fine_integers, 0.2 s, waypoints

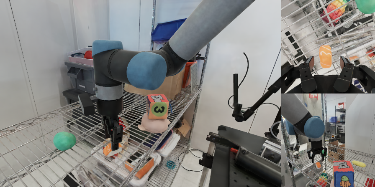R 627 70 48, 0 0 -100, 90 -44 0, 56. Camera 350 332 358, 51 -78 -36, -83 -56 4
62667,7049,4849,-26631,-16660,45,5605

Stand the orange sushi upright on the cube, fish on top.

62384,7177,2407,-26382,-17010,108,5600
